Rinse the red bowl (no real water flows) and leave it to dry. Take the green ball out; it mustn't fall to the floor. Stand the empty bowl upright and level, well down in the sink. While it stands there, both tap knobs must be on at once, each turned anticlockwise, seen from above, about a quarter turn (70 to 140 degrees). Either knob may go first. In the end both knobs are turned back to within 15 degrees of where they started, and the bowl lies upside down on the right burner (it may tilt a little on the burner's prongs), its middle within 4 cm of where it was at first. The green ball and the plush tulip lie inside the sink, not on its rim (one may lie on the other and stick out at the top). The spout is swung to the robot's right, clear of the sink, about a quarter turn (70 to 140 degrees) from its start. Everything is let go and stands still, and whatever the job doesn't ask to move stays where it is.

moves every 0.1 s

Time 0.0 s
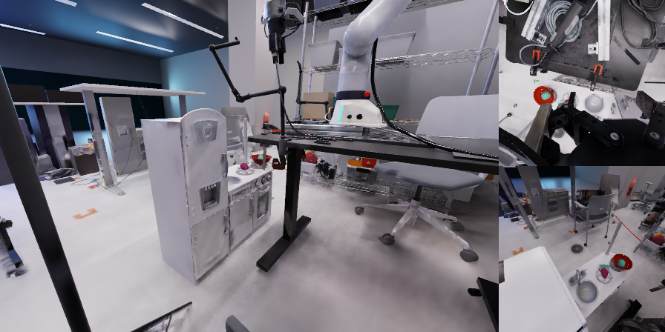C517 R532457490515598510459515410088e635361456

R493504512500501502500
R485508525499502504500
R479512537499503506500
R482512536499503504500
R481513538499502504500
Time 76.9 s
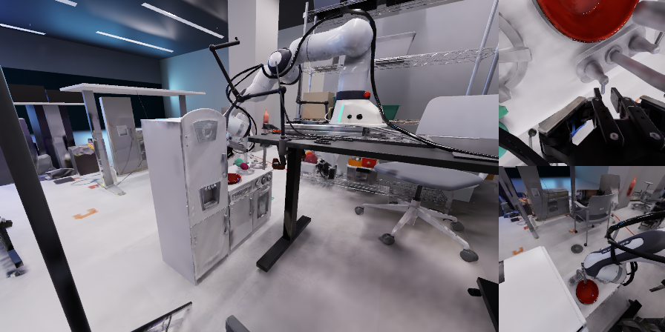C517 R450591562454589503422461450021e544454521

R495504504
R496501504
R497499503
R499498502
hold
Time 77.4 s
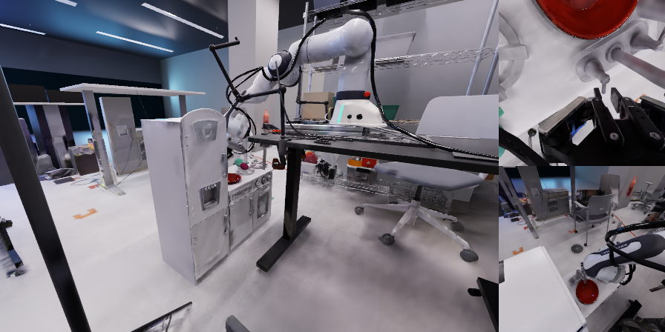C517 R449592563454589503422461450021e544457520

hold
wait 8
R498506499
R495512499
R492517501
R487521502
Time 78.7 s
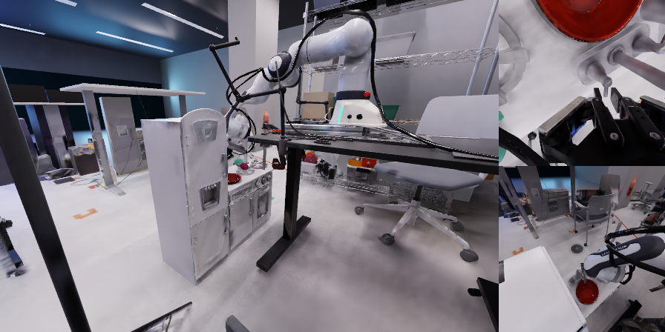C517 R449594563455589501422461451021e544459519

R487517502
R487512502503500502500
R493507504500503502500
R499504507498507502500
R502502509494513501500
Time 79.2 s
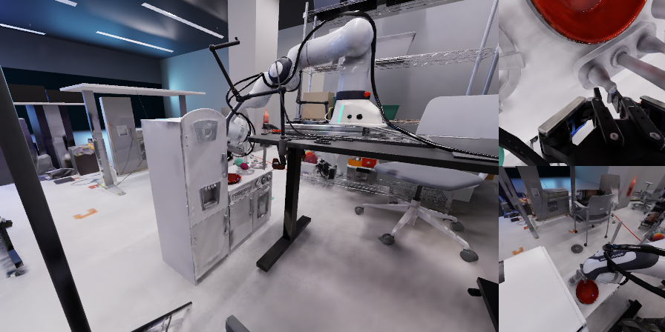C517 R448597563455589502420461454021e545464517

R503502508490517501500
R504502506488520500500
R504501505487522500500
R505500504487522500500
R505500503487522499500
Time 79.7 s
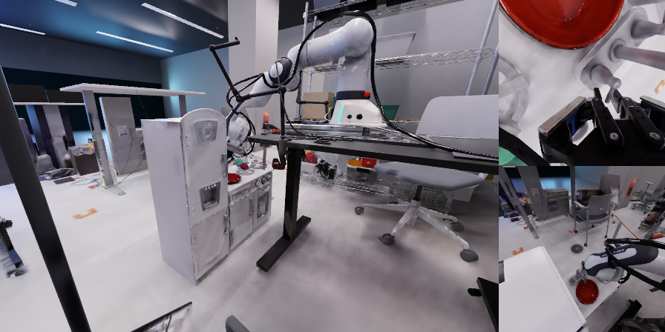C517 R450598565455590499412456482021e545464517

R505499501487522499500
R505499500486522498500
R505498497487523498500
R504497496487523498500
R504496494487523498500
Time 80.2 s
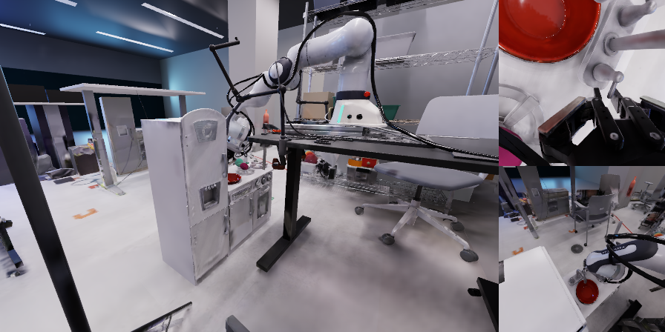C517 R453599566457590497411457515021e545463517

R504495492487522497500
R505495492487522497500
R505495491487522496500
R505495491487523496500
R505494491487523496500
